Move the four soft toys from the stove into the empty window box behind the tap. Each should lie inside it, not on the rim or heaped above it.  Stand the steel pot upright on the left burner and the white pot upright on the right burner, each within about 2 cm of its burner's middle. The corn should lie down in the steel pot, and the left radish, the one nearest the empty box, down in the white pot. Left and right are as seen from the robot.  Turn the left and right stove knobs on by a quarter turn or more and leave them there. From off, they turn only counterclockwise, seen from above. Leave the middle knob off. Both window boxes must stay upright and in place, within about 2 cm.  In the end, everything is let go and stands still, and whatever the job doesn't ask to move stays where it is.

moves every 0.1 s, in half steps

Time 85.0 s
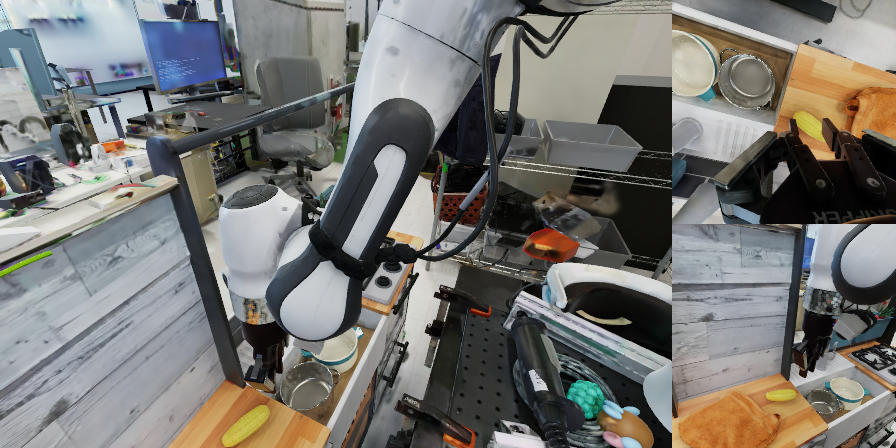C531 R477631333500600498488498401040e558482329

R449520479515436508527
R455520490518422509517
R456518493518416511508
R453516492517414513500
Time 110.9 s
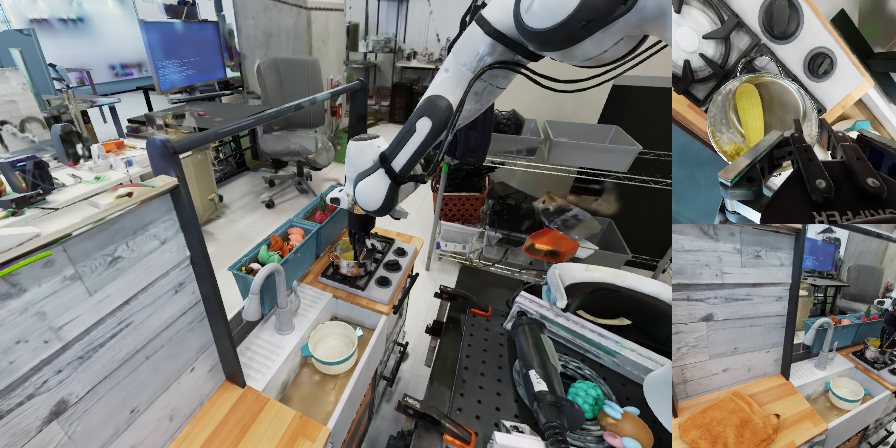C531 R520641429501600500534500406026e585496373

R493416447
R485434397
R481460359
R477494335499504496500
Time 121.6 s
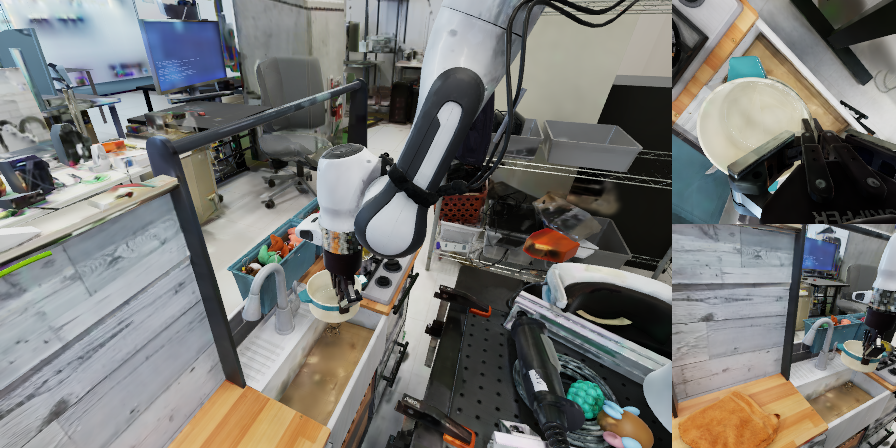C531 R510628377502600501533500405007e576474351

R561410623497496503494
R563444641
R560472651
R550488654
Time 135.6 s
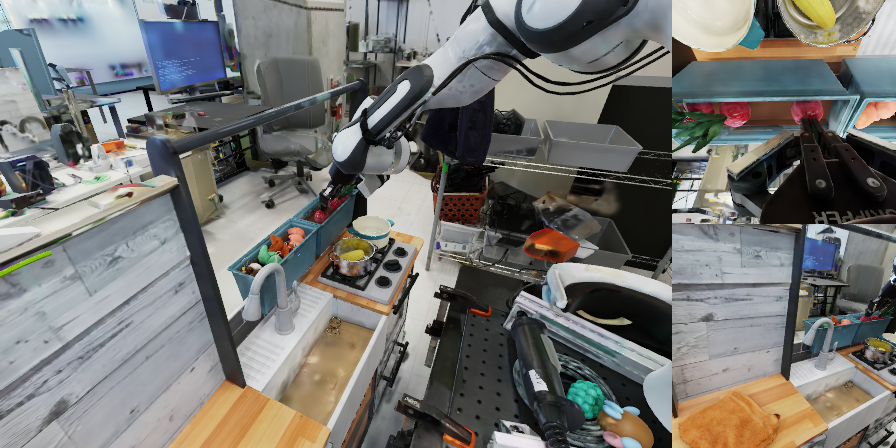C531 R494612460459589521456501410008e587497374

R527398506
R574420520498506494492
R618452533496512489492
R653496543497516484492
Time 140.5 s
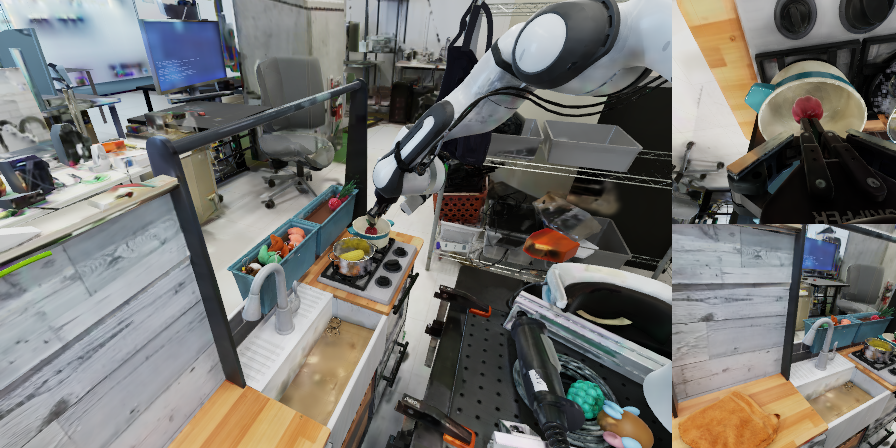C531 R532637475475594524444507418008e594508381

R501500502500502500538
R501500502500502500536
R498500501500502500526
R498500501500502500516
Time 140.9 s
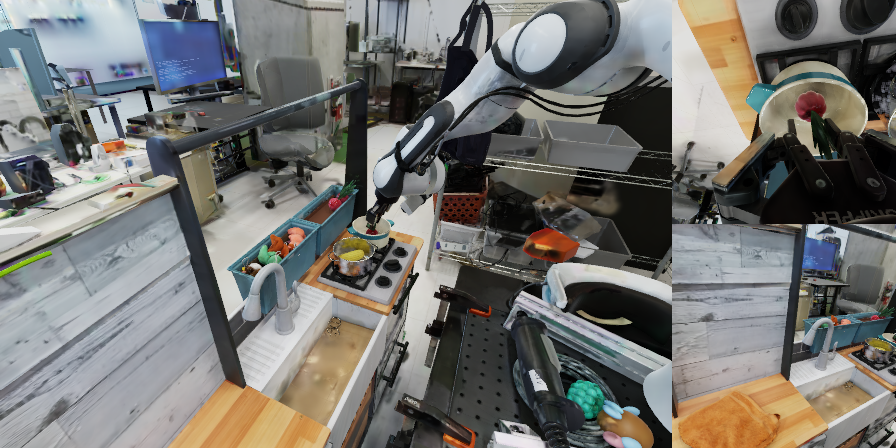C531 R533637475475594525444507418043e594508381

R498500501500502500507
hold
hold
hold
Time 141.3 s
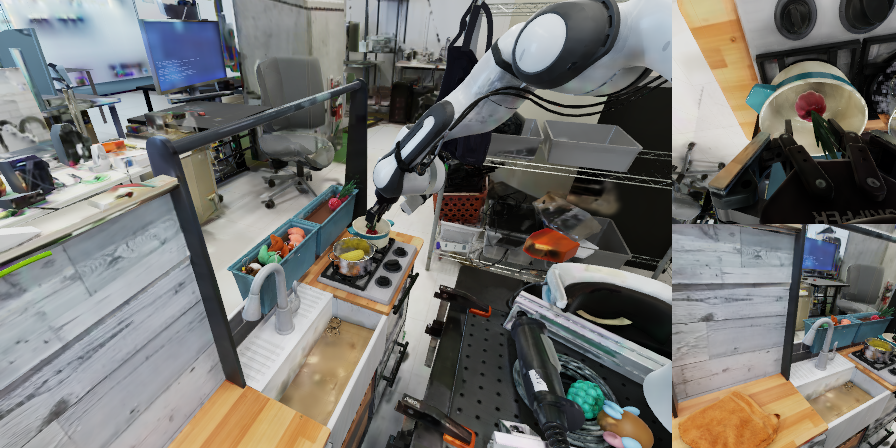C531 R533636475475594525443506418046e594508381

hold
hold
hold
hold
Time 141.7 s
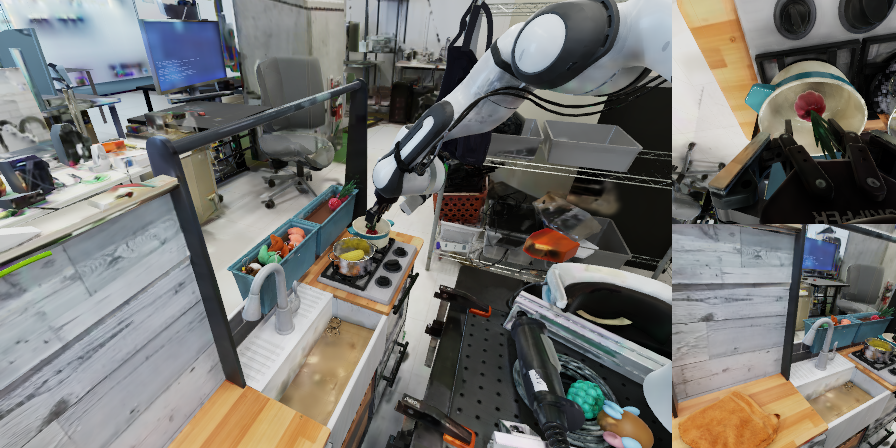C531 R532636475476594525443507418046e594507380

R505480496
R511460490
R520426479
R531398467
R538382450496498499500
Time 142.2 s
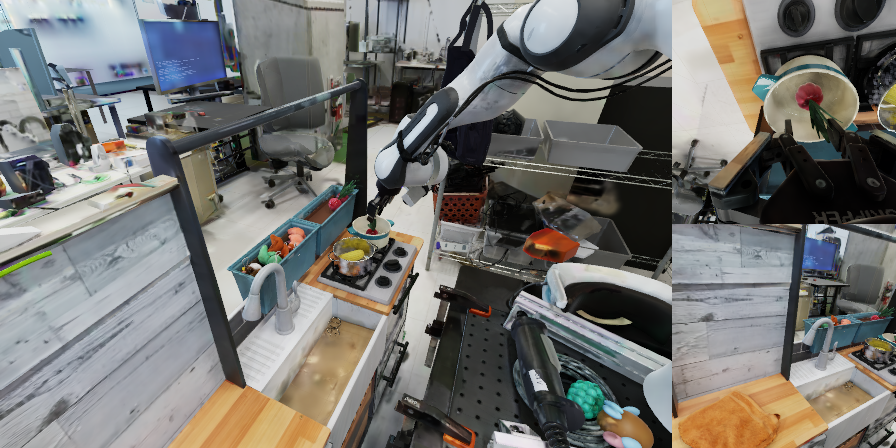C531 R534628475476594526443508418046e595499379

R546376434492496496500
R545388420484490490500
R540402411479484486500
R533422415476482485500
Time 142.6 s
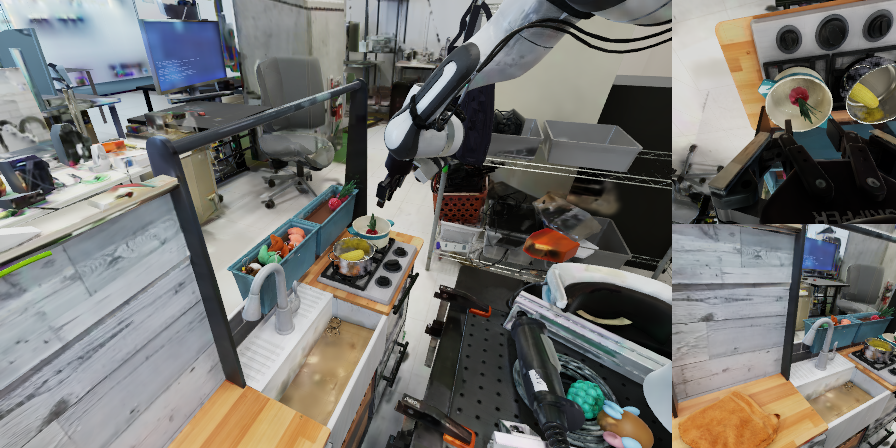C531 R539613468480596520445506417046e598484374

R526438426479480486500
R520458445484482490500
R512474460489484493500
R506488475495488497500
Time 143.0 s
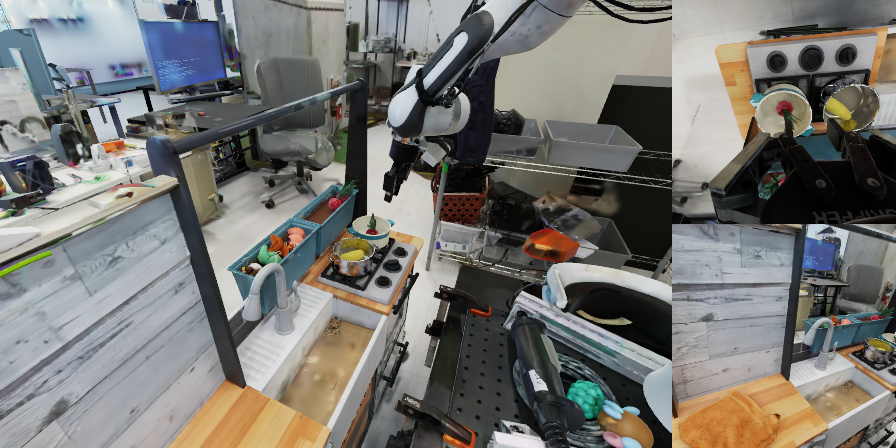C531 R543605459486599509450501414046e600475369

R501496485498490501500
R498500492499492503500
R496500495501492502500
R495498497501492502500
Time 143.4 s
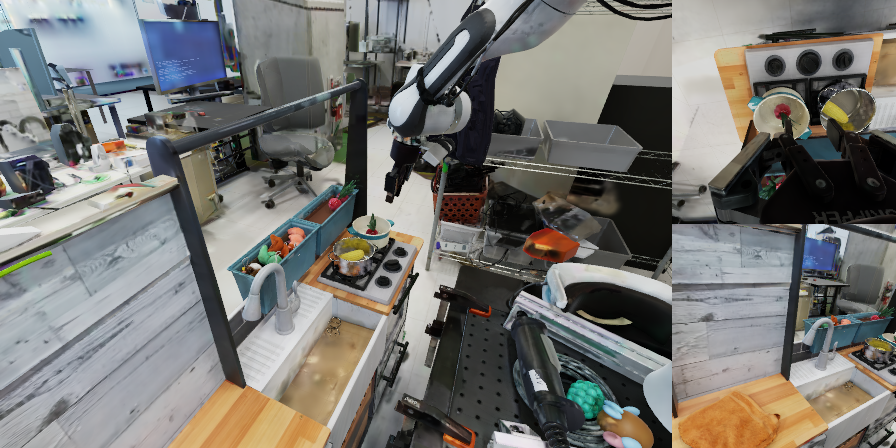C531 R544605458487599508450501413046e600475368

R493498498501492502500
R494498500501494502500
R496498499
hold
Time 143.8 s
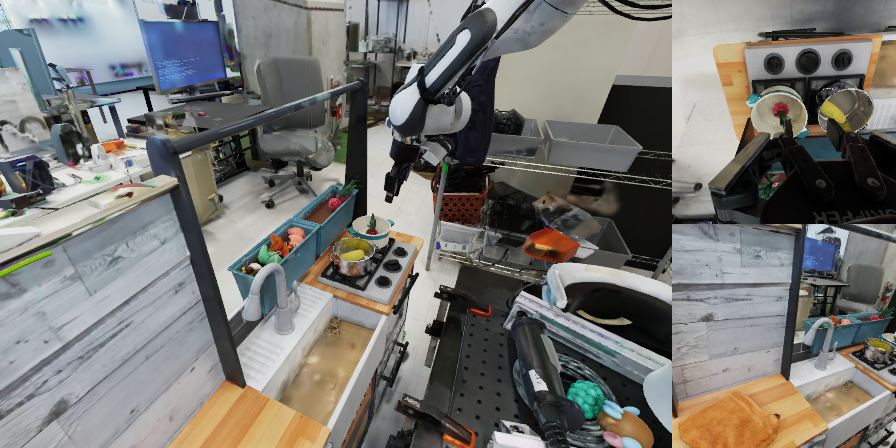C531 R543604458486599508453501412046e601475368

hold
hold
hold
hold
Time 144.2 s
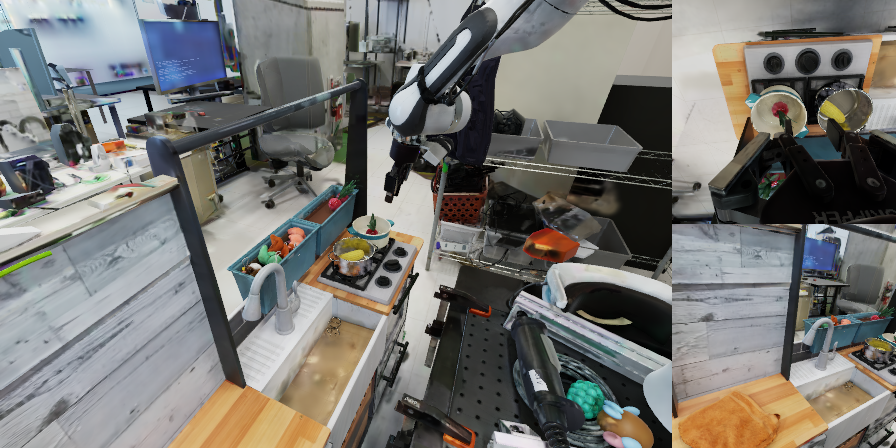C531 R543604458486599508453501412046e601475368

hold
hold
hold
hold
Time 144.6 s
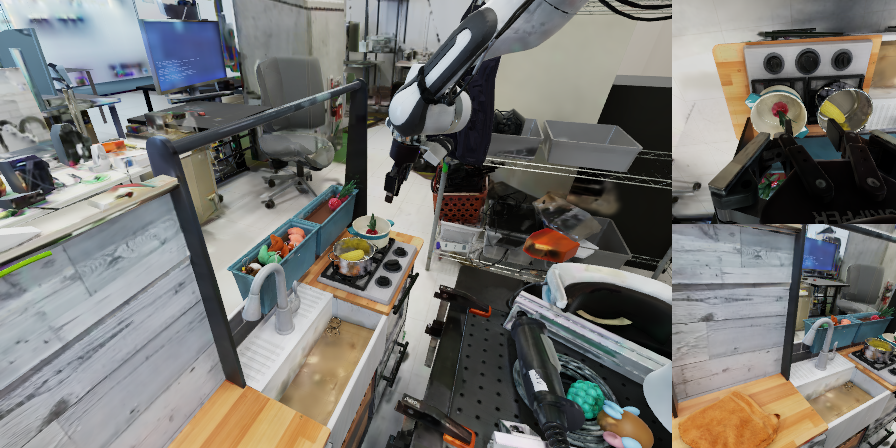C531 R543604458486599508453501412046e601475368

hold
hold
hold
hold
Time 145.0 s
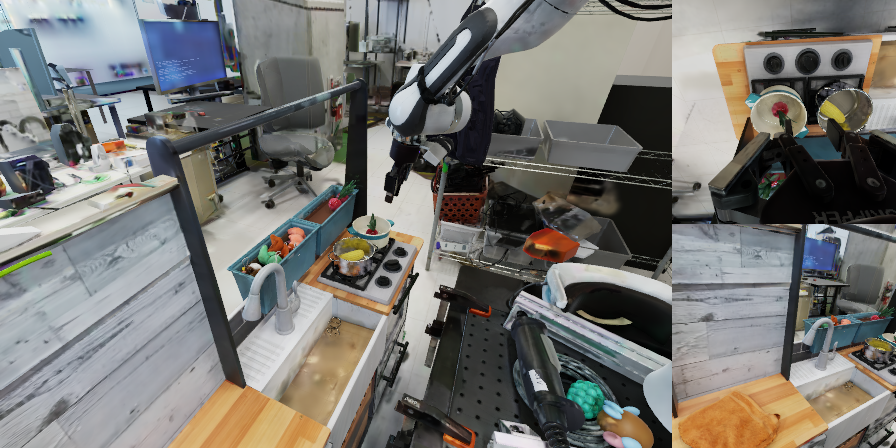C531 R543604458486599508453501412046e601475368

done
